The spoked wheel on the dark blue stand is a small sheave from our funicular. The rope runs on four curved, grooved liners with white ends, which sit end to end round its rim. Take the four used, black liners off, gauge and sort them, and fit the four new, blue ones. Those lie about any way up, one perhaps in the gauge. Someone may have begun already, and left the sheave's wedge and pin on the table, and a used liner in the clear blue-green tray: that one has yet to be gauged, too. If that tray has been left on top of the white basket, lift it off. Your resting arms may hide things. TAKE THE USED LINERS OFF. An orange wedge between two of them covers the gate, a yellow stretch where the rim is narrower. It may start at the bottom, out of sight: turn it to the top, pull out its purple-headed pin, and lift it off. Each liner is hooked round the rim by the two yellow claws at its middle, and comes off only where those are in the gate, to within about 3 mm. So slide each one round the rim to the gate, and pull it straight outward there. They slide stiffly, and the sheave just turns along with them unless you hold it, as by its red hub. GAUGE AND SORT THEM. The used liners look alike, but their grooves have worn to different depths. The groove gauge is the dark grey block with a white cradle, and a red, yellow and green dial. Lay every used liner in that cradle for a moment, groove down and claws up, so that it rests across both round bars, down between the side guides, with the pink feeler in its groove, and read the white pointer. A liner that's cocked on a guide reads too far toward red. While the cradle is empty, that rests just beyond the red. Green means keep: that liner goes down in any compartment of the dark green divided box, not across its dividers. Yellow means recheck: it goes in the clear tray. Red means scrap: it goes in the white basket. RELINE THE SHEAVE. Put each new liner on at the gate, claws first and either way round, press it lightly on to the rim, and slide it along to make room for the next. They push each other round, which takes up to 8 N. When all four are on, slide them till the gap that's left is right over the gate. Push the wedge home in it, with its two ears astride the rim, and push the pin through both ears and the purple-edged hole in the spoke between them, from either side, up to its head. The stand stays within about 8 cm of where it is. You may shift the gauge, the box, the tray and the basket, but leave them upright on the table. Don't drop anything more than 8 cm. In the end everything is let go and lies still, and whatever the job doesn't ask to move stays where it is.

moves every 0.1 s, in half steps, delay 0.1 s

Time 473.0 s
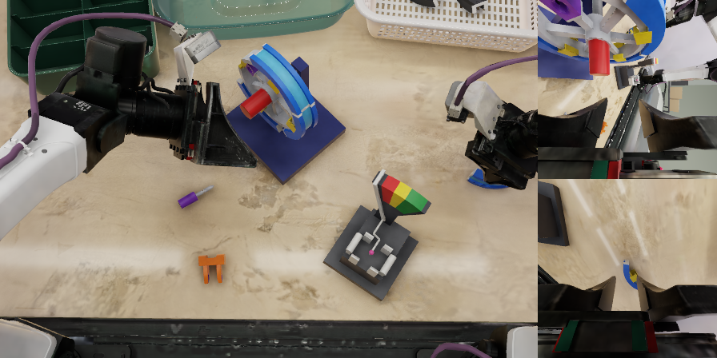C571 R583695327466593517544500590044 L494672324592540503537419454062

R504540516506500497500
R504538514504500498500
R504530509
R501530505501500498500
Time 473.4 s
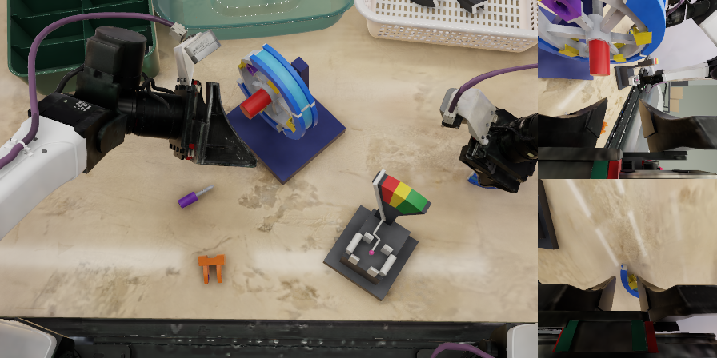C571 R583702328467593517544499590044 L494672324592540503537419454062

R500530500
R501522503
R500516500
R501514498499500497500
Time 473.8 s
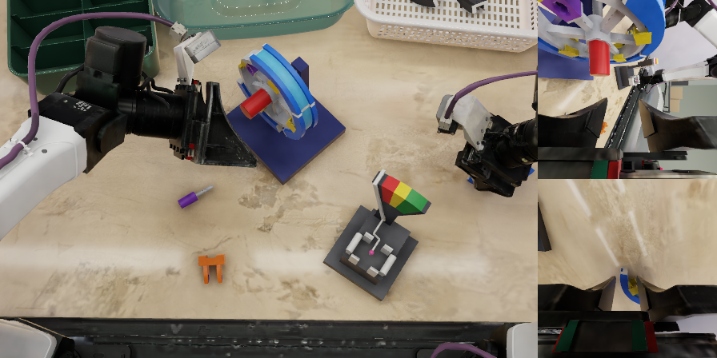C571 R583706327466593517544500590044 L494672324592540503537419454062

R500516496
R499516495497500498500
R500514493
R500510496497500498500
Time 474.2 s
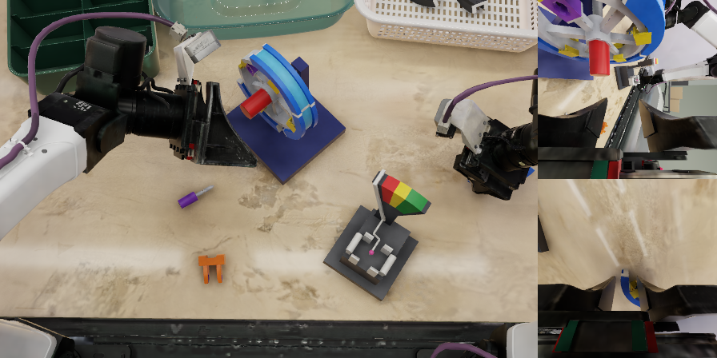C571 R583708327466593516544500590044 L494672324592540503537419454062

R500506496
R499504497
hold
hold
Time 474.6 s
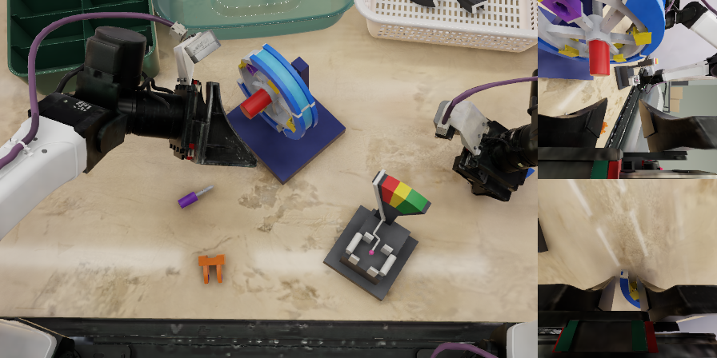C571 R583709326466593516544501590044 L494672324592540503537419454062

hold
R504502498
R504502498
R504502498
hold
R504502498
R504502498
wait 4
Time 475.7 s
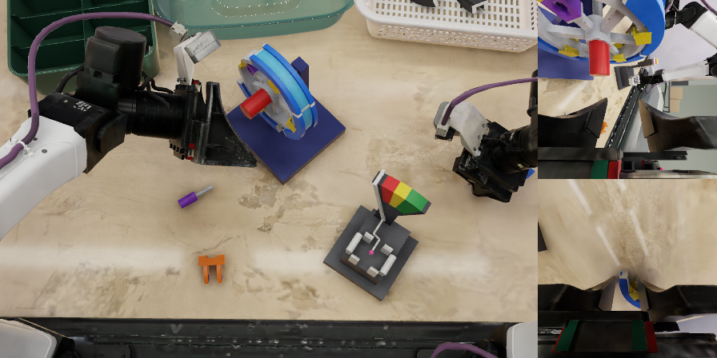C571 R583709326467593515544501590044 L494672324592540503537419454062

hold
R500498500499500502460
R499498502499500502460
R500498500499500502468
